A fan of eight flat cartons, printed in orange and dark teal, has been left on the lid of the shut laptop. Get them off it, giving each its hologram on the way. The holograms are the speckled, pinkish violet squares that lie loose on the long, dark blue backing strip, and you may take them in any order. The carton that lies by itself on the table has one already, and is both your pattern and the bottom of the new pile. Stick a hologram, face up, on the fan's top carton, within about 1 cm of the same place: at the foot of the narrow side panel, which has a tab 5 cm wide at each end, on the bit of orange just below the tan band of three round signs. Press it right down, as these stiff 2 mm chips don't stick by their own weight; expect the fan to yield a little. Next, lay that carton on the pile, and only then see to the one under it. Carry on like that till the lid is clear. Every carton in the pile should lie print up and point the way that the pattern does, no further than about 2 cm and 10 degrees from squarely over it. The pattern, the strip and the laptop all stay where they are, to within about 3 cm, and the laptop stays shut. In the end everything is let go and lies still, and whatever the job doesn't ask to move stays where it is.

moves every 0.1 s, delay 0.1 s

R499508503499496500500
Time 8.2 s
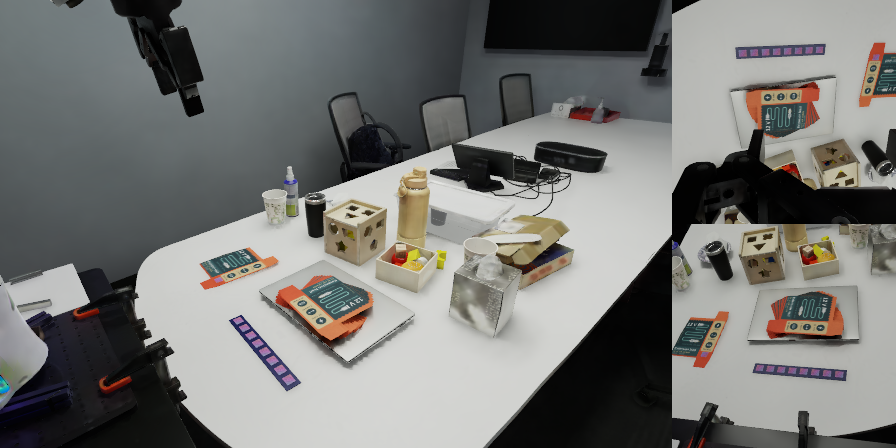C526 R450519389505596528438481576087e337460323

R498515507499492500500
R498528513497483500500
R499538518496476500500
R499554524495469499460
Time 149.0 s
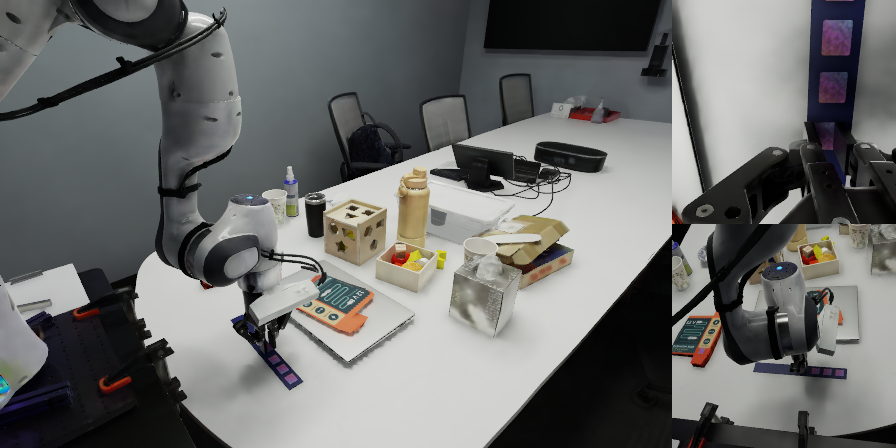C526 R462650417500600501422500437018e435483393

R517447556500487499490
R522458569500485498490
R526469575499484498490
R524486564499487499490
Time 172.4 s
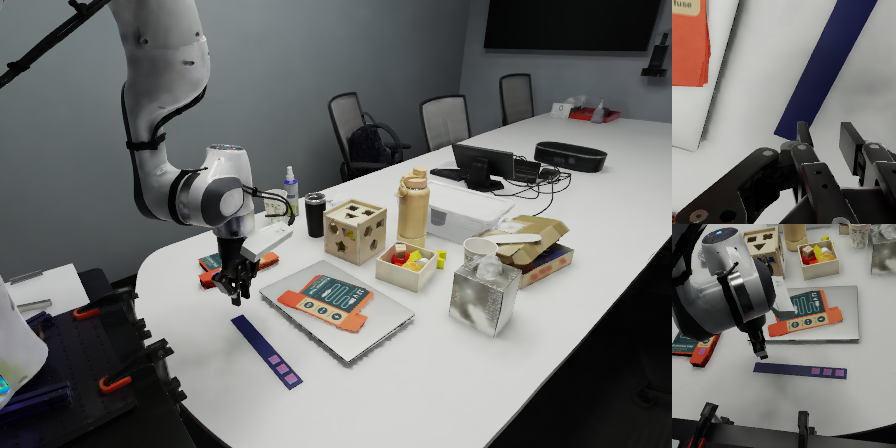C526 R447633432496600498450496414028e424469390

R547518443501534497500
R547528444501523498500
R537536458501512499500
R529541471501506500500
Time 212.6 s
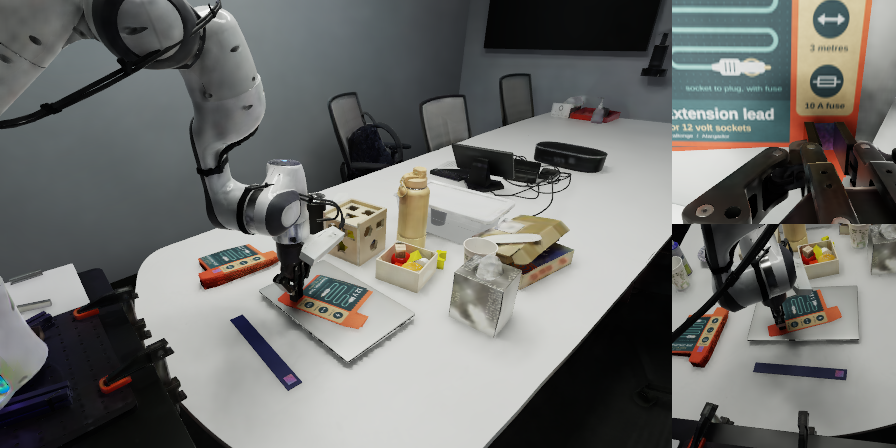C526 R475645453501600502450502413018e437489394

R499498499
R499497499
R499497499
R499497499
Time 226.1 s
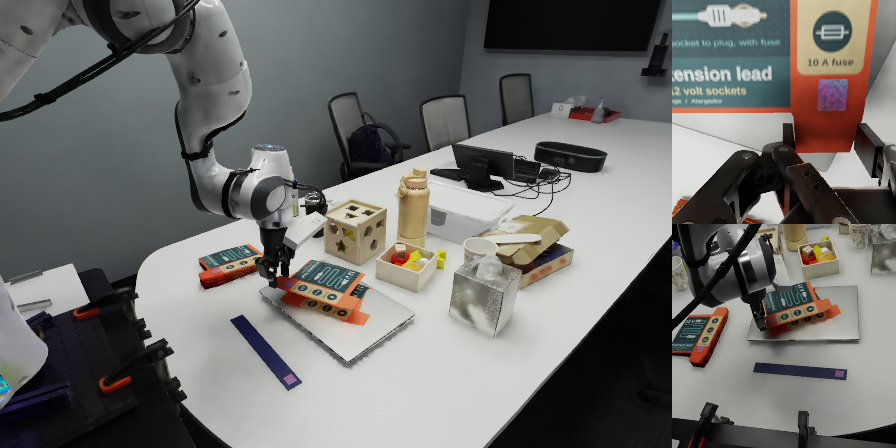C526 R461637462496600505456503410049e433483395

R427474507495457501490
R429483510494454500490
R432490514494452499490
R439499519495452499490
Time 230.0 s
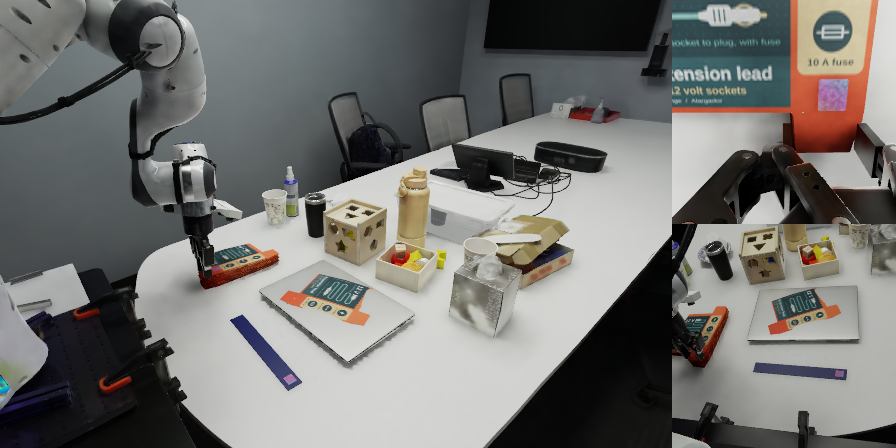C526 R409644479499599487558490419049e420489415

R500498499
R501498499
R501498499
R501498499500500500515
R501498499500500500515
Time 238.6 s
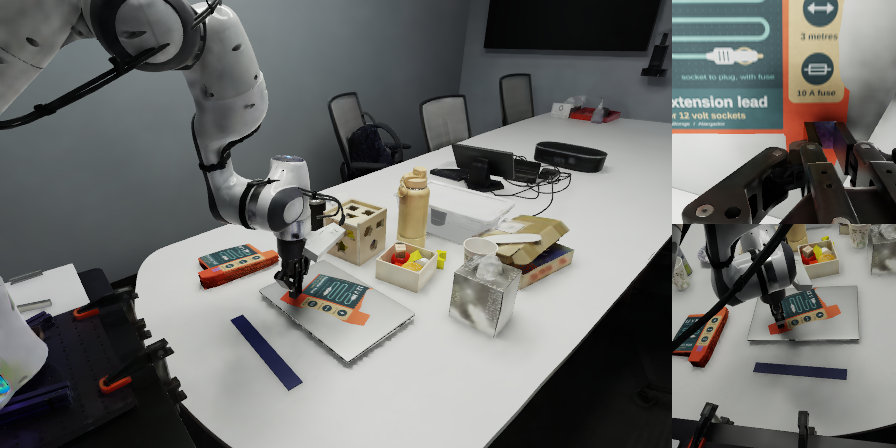C526 R474643454498600502455501411018e439489392

R505500500
R505501500
R505501500
R505501501
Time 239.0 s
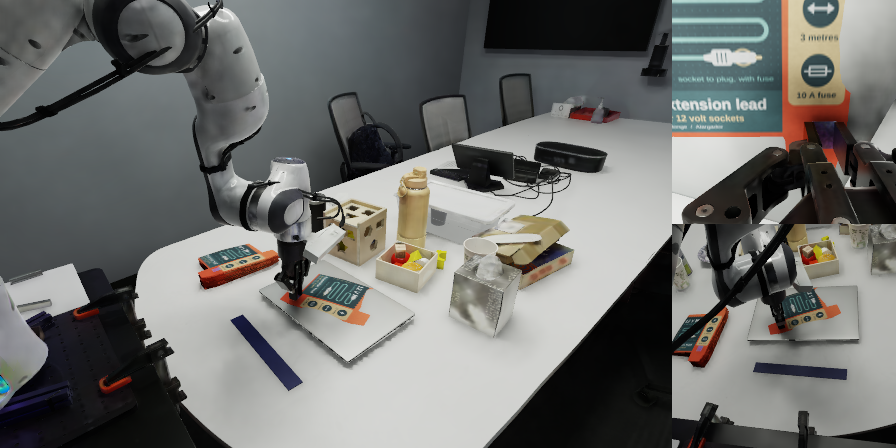C526 R474644454498600502455501411018e439489392

R506500501
R506500501
R506499501
R506498501
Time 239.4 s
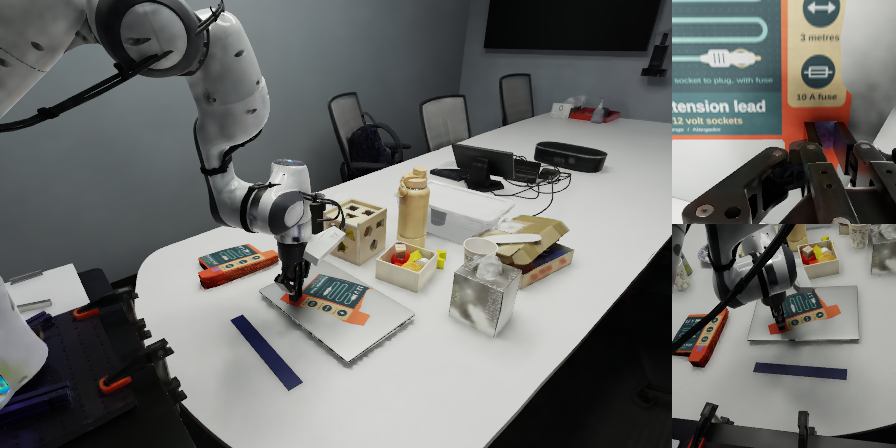C526 R474646454497600502455500411018e439490392

R505497501
R505497501
R505497501
R503497500
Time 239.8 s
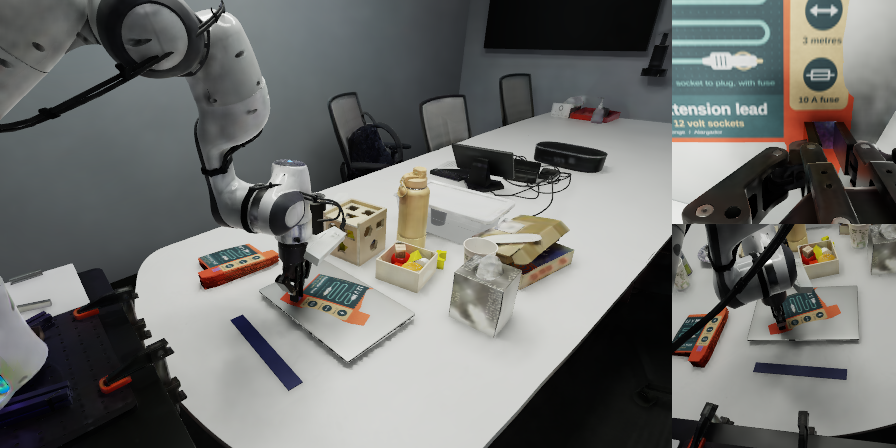C526 R475646454498600501455500411018e439491393

R502497500
R501497499
R501497499
R500497499
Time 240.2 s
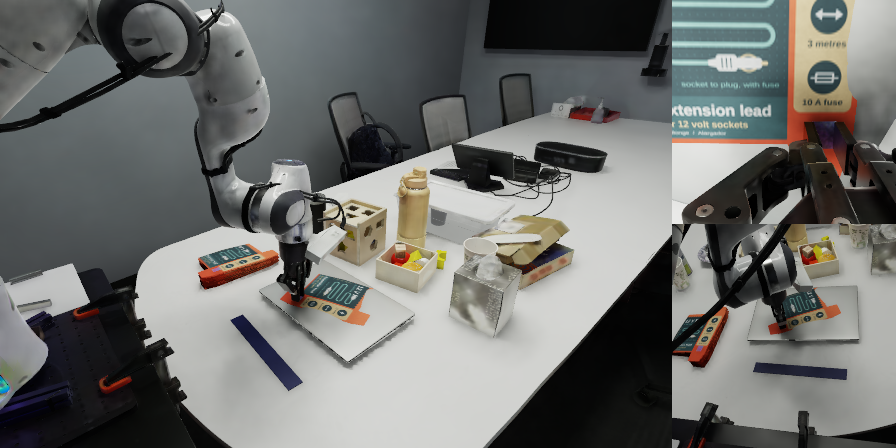C526 R475646454499600501456500410018e439491393

R500497499
R499498499
R499498499
R498499499
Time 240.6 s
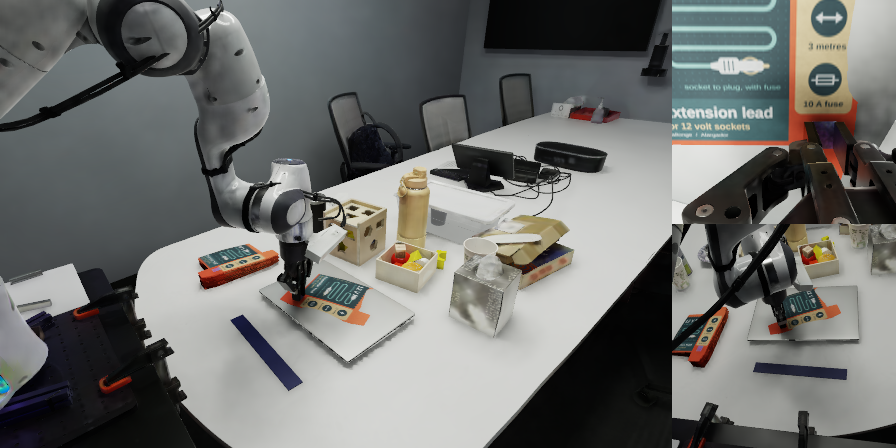C526 R476645454500600501456501410018e439490393

R498499499
R498500499
R498500499
R498500499
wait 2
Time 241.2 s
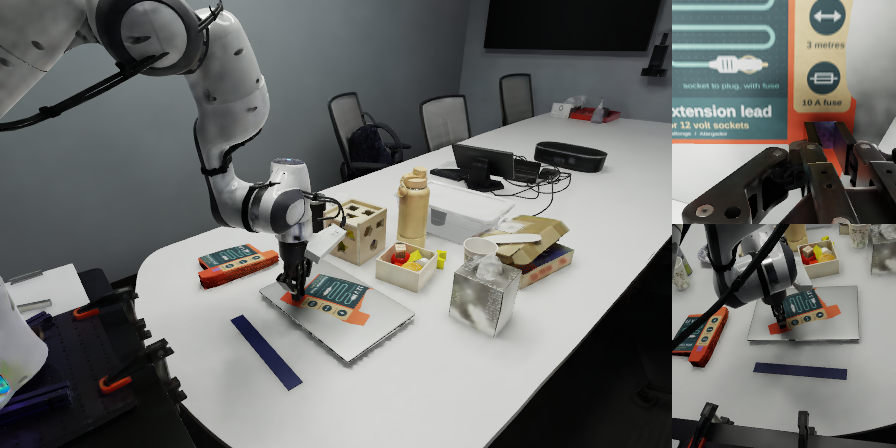C526 R476645454500600501455501410018e438490393

hold
hold
hold
R500501500500500500514
R500502500500500500510
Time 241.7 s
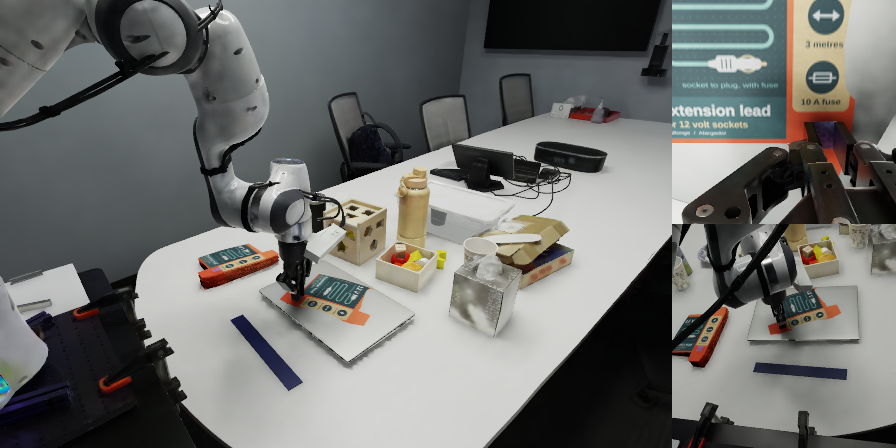C526 R475645454500600501455501410018e438490393

R500501500500500500510
hold
R500497501
R500494501
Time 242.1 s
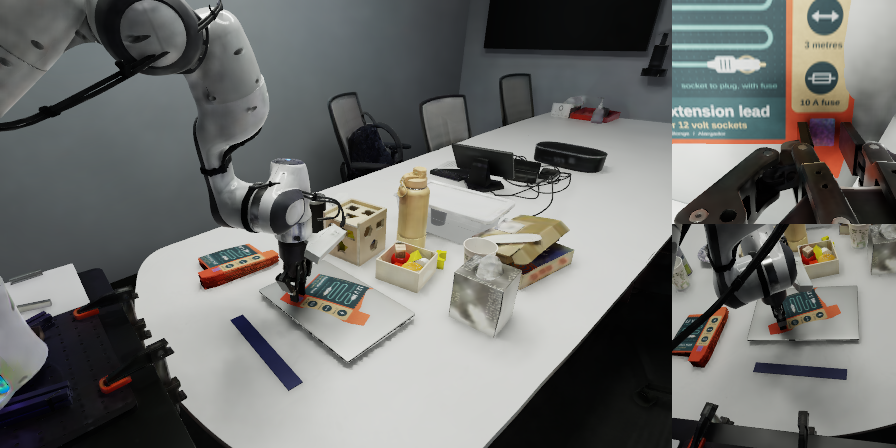C526 R475645454500600501455501411028e438490393

R502491501
R502488502
R502488502
R501489501
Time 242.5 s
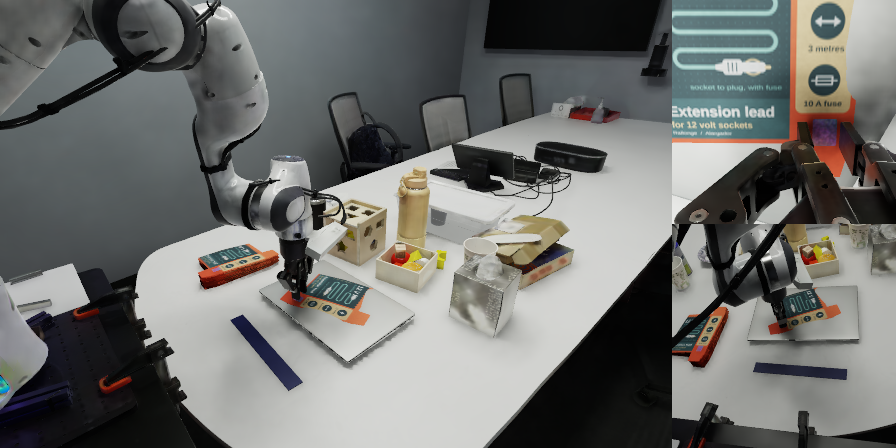C526 R477643454501600502455502410028e438489393

R500492501499500501476
R499495500499500502476
R497499499499500502480
R496501499499500502490
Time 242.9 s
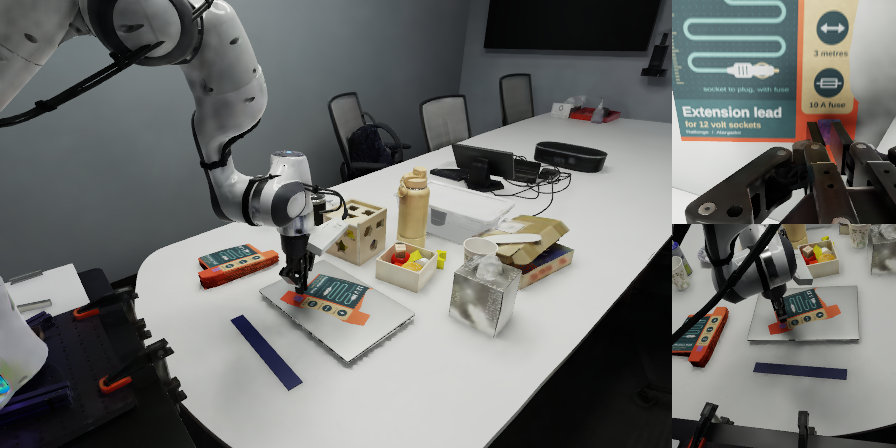C526 R478641455502600502456503410009e437487393

R496503499
R497505499
R498507500
R498509500
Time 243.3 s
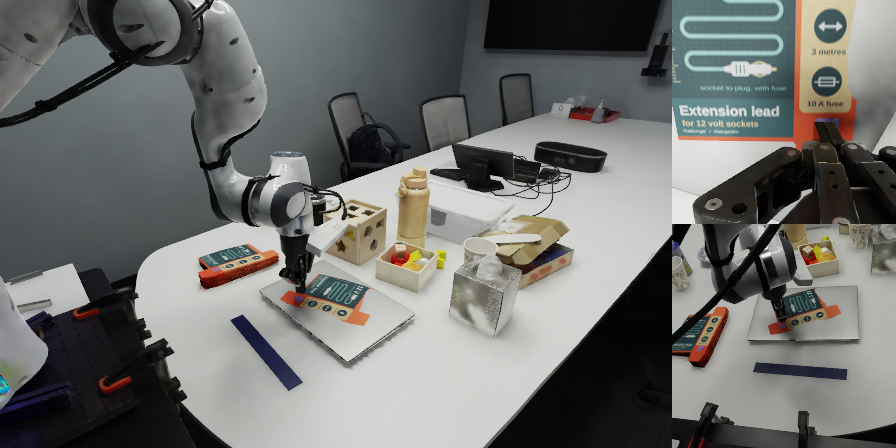C526 R477641454502600502456502410004e437487393

R499511501
R500513501
R501515502
R502516503
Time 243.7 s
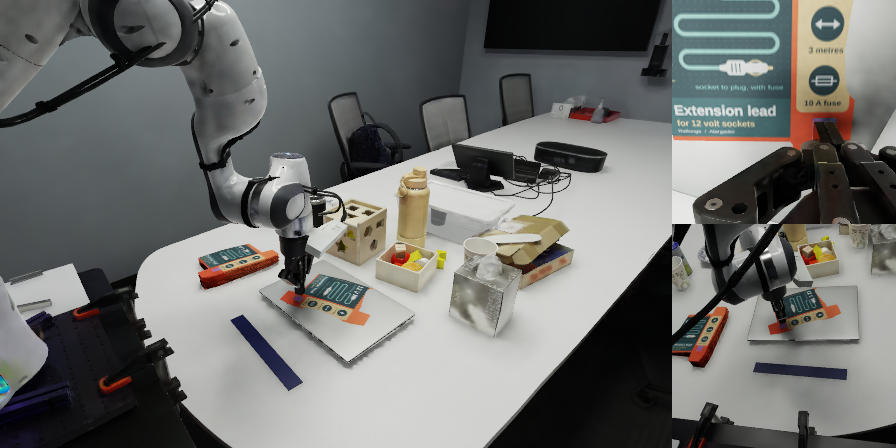C526 R477642454501600501456502410004e438488393

R504516505
R506516507
R504516506
R502515504
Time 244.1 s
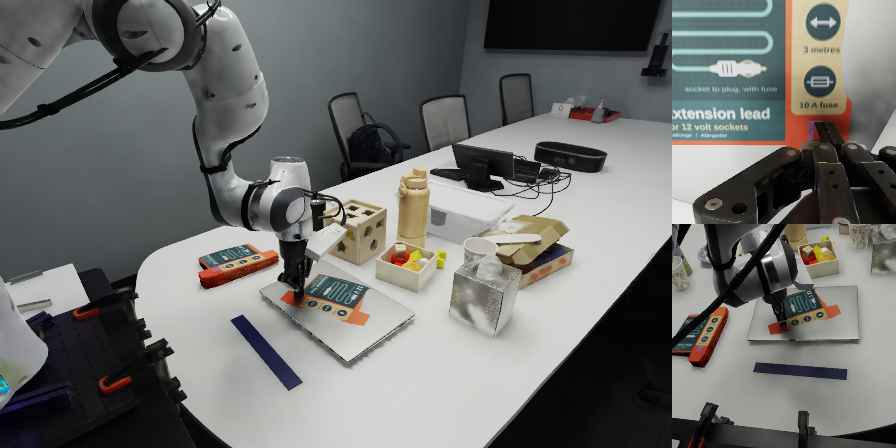C526 R476644453500600501455501411004e438489393

R501514503
R500513503
R500512502
R500510503
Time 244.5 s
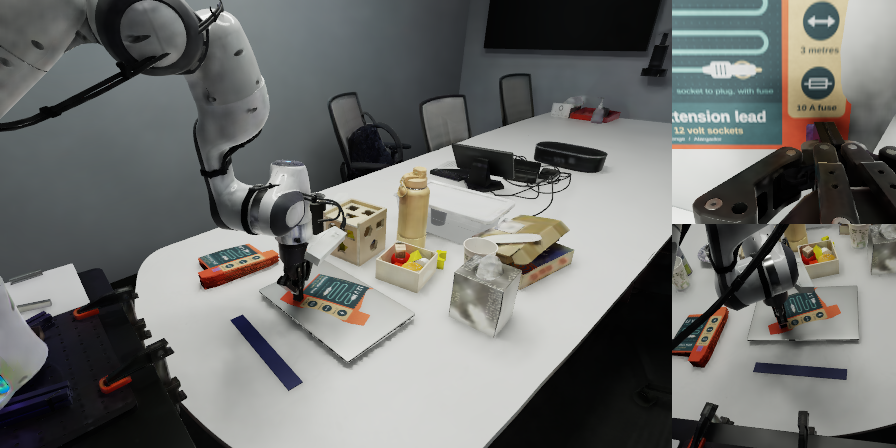C526 R476646453500600501455501411004e439490393

R500509503
R500509503
R500508503
R500508503
R500508503
R500508503
R500507503
R500507503
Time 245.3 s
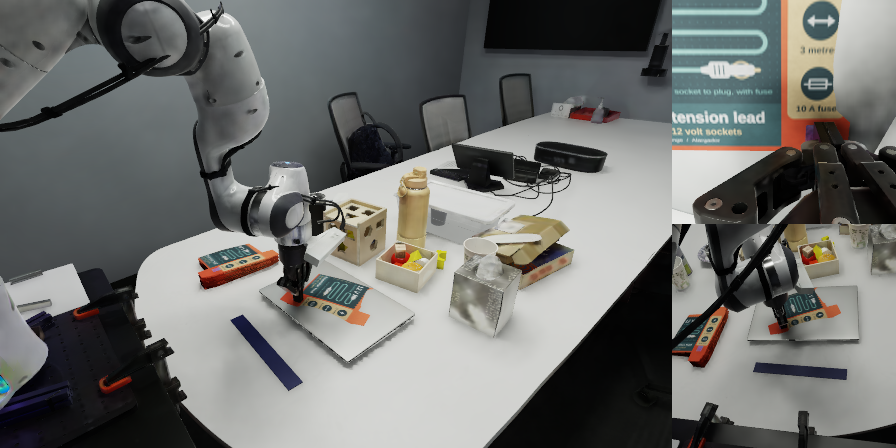C526 R476646453501600501456501410004e438490394

R500499502
R500491502
R500485502
R500479501
R494481505501500502540
R487484508501500503540
R481493508501501505540
R479501507501501505540
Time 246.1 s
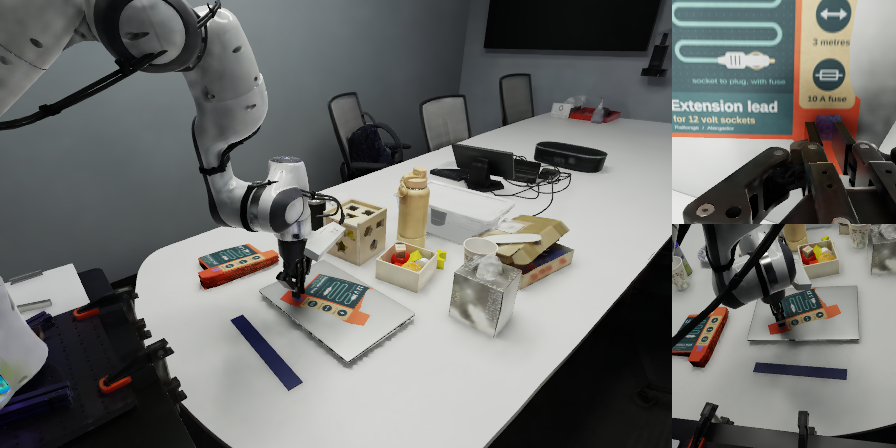C526 R475644456501600503456503410021e438490394

R483505504501501505540
R487508503501501504536
R492509503501502503526
R495507504501502502516
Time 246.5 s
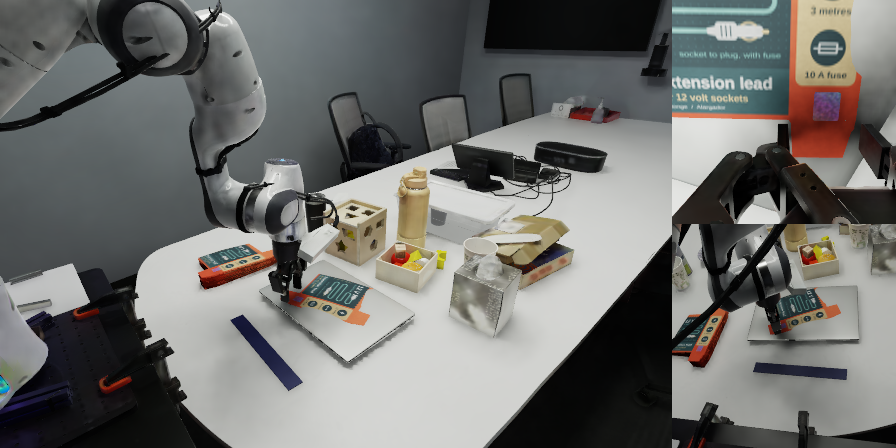C526 R471646456498600503457502410060e438490394

R497505504501502502507
R500504504
R501502505
R502502505
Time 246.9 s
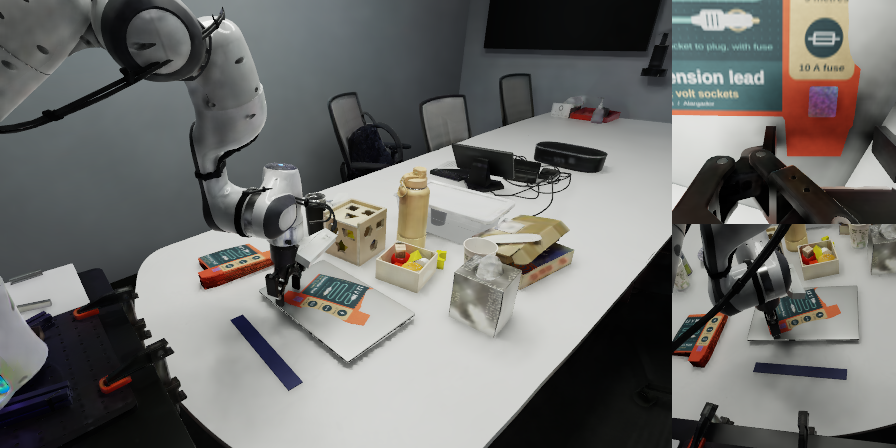C526 R469648456497600503456502410072e439492394

R503501505
R503500505
R503500505
R503499505
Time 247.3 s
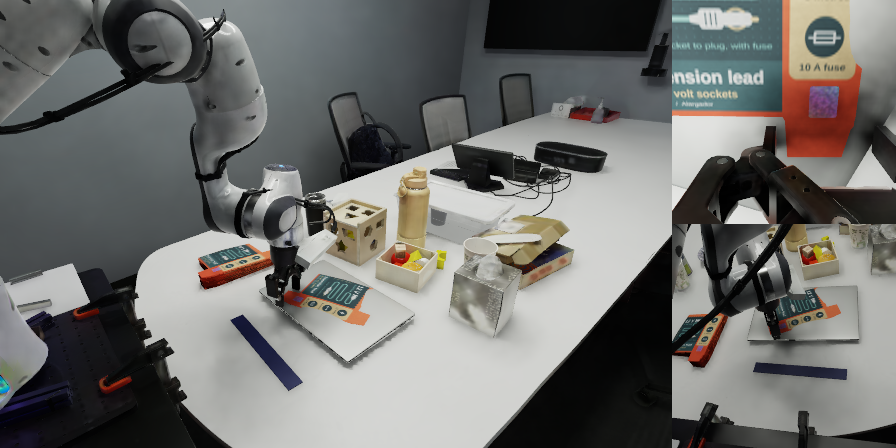C526 R469649456497600503456502410072e439492394

R502499504
R501500503
hold
hold
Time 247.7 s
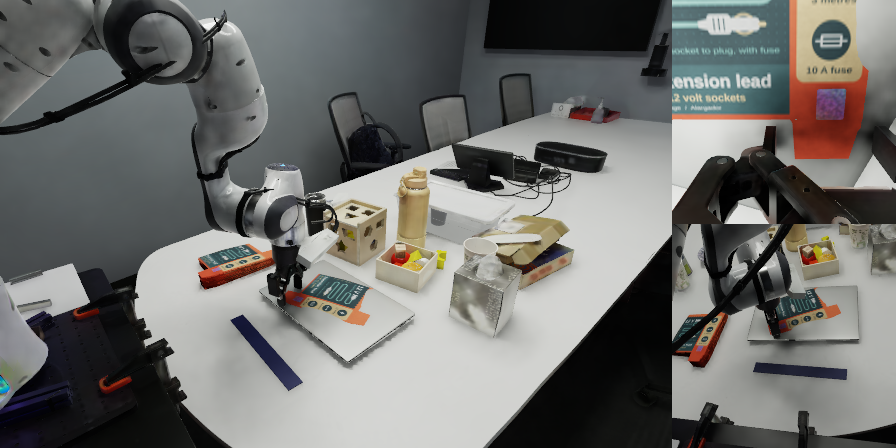C526 R470648457497600504454502411072e439493395

hold
hold
hold
hold
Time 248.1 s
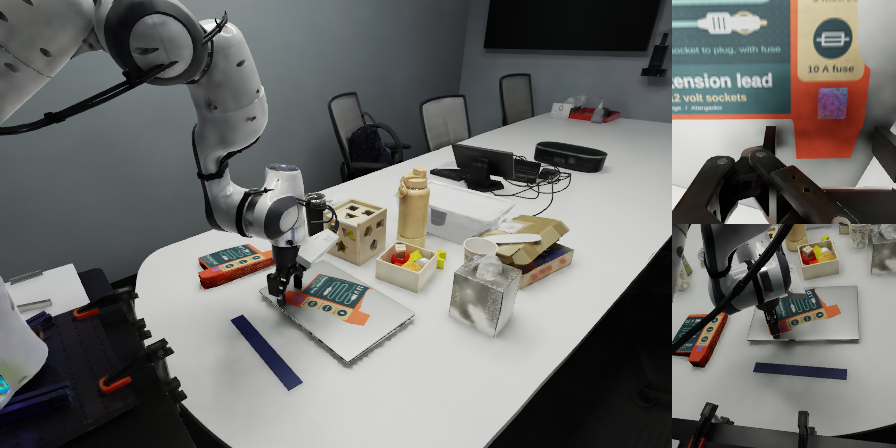C526 R470649458497600504454502411072e439493395

R500499499500499500468
R500499499500499500468
R500499499500499500471
R499497498500499500482
